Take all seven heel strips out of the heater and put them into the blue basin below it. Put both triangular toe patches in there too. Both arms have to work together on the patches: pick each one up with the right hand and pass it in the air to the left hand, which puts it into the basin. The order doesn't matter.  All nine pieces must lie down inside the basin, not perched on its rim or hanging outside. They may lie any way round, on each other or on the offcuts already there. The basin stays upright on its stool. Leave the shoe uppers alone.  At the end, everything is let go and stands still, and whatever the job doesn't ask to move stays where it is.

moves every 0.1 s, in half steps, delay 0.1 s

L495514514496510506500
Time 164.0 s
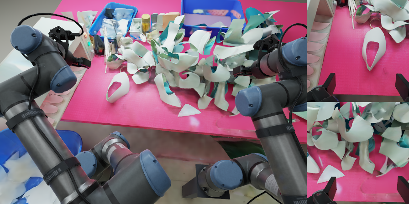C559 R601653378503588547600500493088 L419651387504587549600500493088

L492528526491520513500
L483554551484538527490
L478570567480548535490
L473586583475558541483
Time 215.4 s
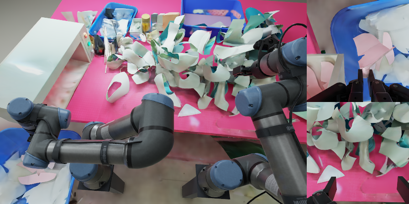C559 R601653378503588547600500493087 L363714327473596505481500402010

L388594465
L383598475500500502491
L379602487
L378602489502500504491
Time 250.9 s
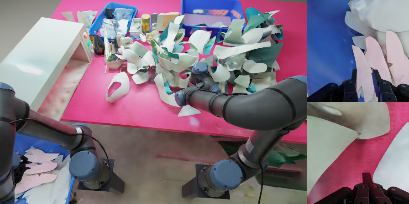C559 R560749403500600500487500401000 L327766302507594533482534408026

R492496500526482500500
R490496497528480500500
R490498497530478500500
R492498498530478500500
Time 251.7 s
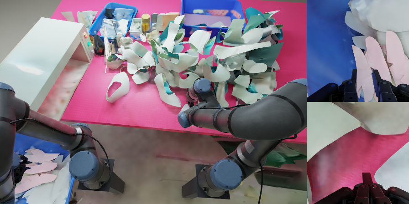C559 R557748403496594533511533406000 L327766302507594533482534408026

R496514502506496500500
R498516502
R500510500
R500506500
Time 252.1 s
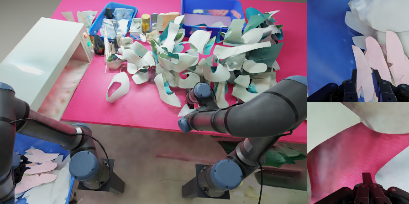C559 R557750403495593537513537408000 L327766302507594533482534408026

hold
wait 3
R498506500
R498512500
R498512496
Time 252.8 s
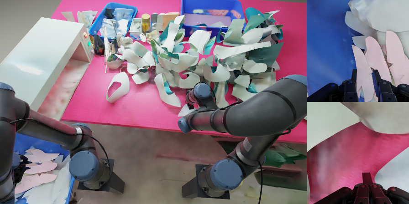C559 R556751403495593537514537408000 L327766302507594533482534408026

R500510492
R501504486
R501502482
R501500478500502500500
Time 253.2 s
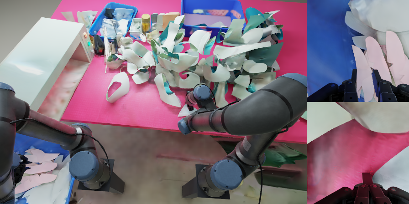C559 R556753401495593537514538408000 L327766302507594533482534408026

R501500476500504500500
R502502474500506500500
R502502474
R502502474498504500500
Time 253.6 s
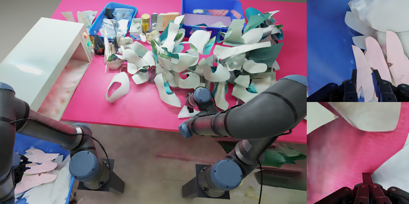C559 R557752398495592538511538408000 L327766302507594533482534408026

R502502474498504500500
R503504482
R502504492
R502504496
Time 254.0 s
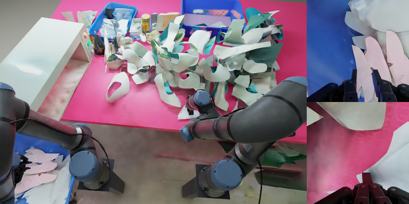C559 R557752395496592538509538408000 L327766302507594533482534408026

R502502496
R502502496
R502502496
R502504498
R502504498
R502504498
R502502496
R502502496
R502502496
R502504498
R502504498
R500500498
R500494496
R500480500
R498468506
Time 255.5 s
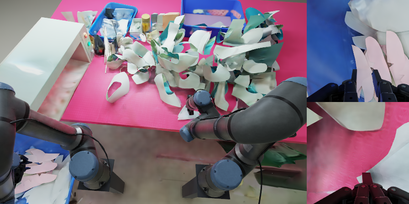C559 R557752394496593537509537408000 L327766302507594533482534408026

R497468512492492498500
R497478512486486495500
R497490516478478493500
R495496516476476493500
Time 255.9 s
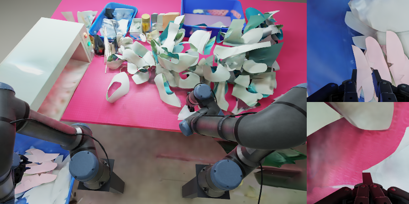C559 R556747396496595532515532406000 L327766302507594533482534408026

R495500518474474492500
R495502516474474492500
R497502516472474492500
R497502516472474492500
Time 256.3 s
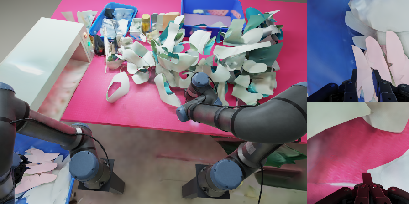C559 R555747399497599516532516407000 L327766302507594533482534408026

R497500516476476493500
R497502512480478495500
R500500506488488497500
R500502502494496500500
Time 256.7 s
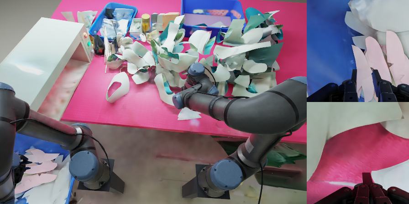C559 R555747402500600501546501411000 L327766302507594533482534408026

hold
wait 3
R504500496500512500500
R506500492500526500500
R513500487500548500500
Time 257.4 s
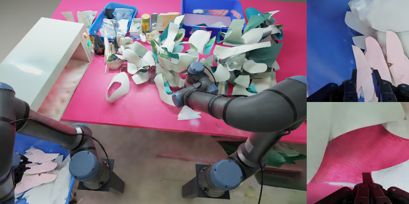C559 R555747402500600500543500410000 L327766302507594533482534408026

R515500483500560500500
R517500481500570500500
R515500479500570500500
R517500481500570500500
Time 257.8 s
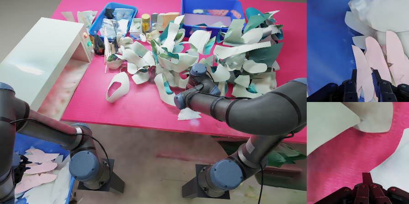C559 R557748399500600500506500400000 L327766302507594533482534408026

R517500479500568500500
R517500481500566498500
R515500481500564498500
R513506487500546500500
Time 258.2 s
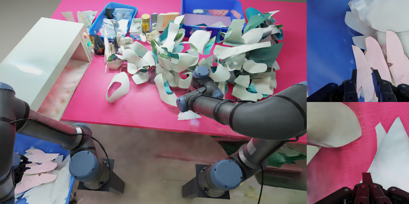C559 R561748395501600499459500409000 L327766302507594533482534408026

R510512493502528500500
R508520498502508500500
R508528500
R504526498
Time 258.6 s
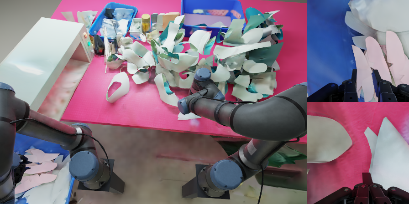C559 R562750394501600500449500414000 L327766302507594533482534408026

R502520498
R500508498
hold
hold
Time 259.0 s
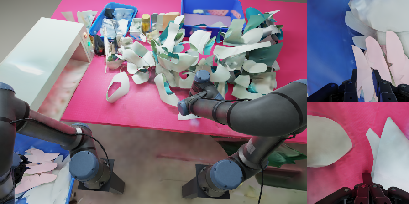C559 R563753394501600500449500414000 L327766302507594533482534408026

hold
hold
R500502500
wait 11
R500502500
hold
hold
hold
hold
hold
hold
hold
hold
hold
hold
R500502498
R500500496
R500500494
R498500492
R499500490
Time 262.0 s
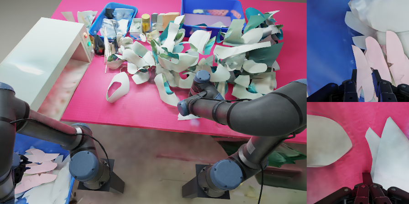C559 R562753394501600500449501414000 L327766302507594533482534408026

R499500490
R500500494
hold
hold
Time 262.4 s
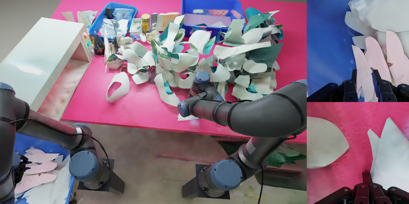C559 R562753393501600500449501414000 L327766302507594533482534408026

hold
R500500494498496500500
R499500490498492500500
R499500486498488500500
R499500486500486500500
R501500486500486500500
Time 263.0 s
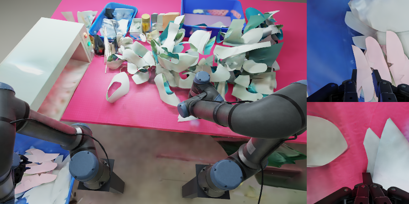C559 R562753391501600500454500411000 L327766302507594533482534408026

R499500486500486500500
R499500486500486500500
R499502486500486500500
R501502486500486500500
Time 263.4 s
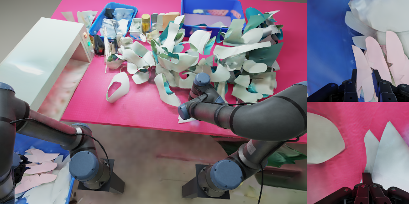C559 R562753389501600500462501408000 L327766302507594533482534408026

R501500486498486500500
R501500486498486500500
R499500486498486500500
R499500490500492500500
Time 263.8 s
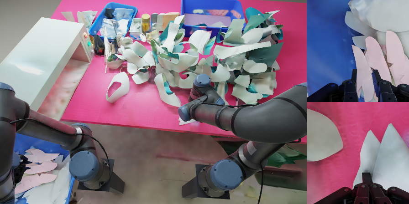C559 R562753387501600500470500405000 L327766302507594533482534408026

R500500494
hold
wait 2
R498500492500496500500
R497500486500490500500
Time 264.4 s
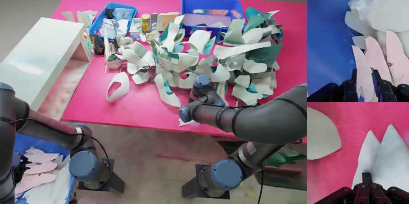C559 R562753386501600500473500404000 L327766302507594533482534408026

R493500480500486500500
R493500482498486500500
R493500480498486500500
R493500480498486500500
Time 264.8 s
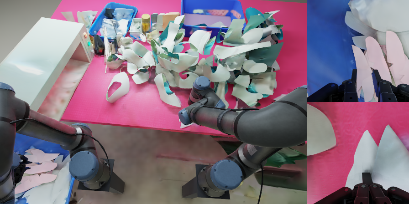C559 R561753383501600500480500402000 L327766302507594533482534408026

R493500480500486500500
R493500482500486500500
R493500482500486500500
R493500482500488500500
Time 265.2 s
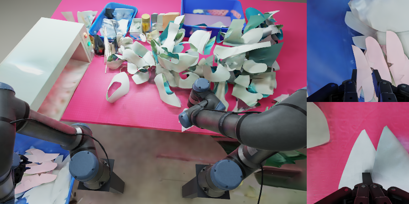C559 R559753380501600500490500401000 L327766302507594533482534408026

R495500488500492500500
R496500494
hold
hold
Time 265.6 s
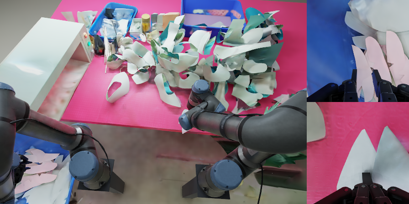C559 R559753378501600500493500400000 L327766302507594533482534408026

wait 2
R498500494500496502500 L515484509498498500500
R497500488500492502500 L531466518496496502500
R495500484500488500500 L562432536490494501506
R495500484500488500500 L581412545486492501506
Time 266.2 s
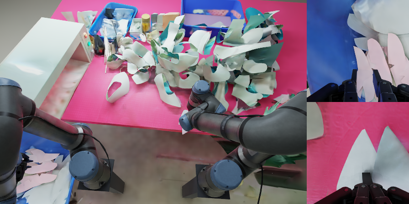C559 R558753377500600500496500400000 L331762305506595532483533407026

R495500484500486500500 L597396556484490501509
R495500482500486500500 L599396558486490503500
R495500482500488500500 L598404570490492503508
R497500484500488500500 L598414576492496502500
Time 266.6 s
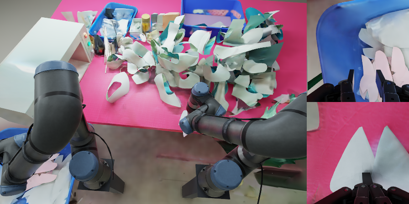C559 R557753374500600500505500400000 L348744314503597524488524404035

R498498492500494500500 L597432590496500500505
R498494498 L596442598
R498472502500500500540 L593460612504506500500
R498452502500498500540 L591468622508508498500
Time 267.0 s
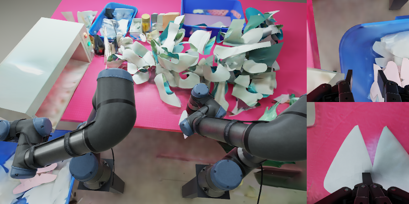C559 R557753372500600499508499400001 L365731331503598521489521403040

R496448494500486500540 L590480630510510499500
R495458484500474500540 L592482634510510497500
R492474473502458500534 L592482630512516497500
R492484469502450502522 L597480624514520495500
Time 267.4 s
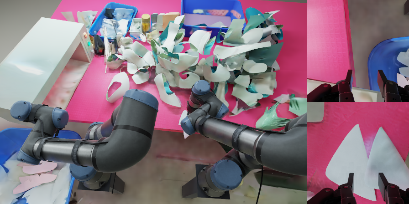C559 R557745370501600499519499402045 L382727354505596527483527405040

R492492465500444500509 L604470608519528491500
R492492465500444500500 L610464599521534487500
R492492463500444500500 L619454583525544483500
R492492463500444502500 L626448574527550482500
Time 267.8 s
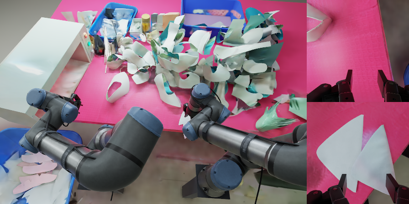C559 R555743363501600500551499414060 L401722374517592536468540414040

R492490463500444500500 L635438558531560478500
R492490463500446500500 L639432549532566476500
R492492465500446500500 L638432542534568474500
R492492465500444502500 L634434538532566474500
